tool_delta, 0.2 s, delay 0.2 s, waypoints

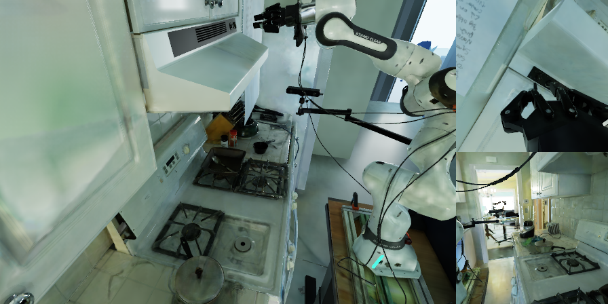R 112 61 1042, -94 17 28, -14 56 -82, 40. Camera 803, 0 54 84, 100 0 0

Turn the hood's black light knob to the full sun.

done
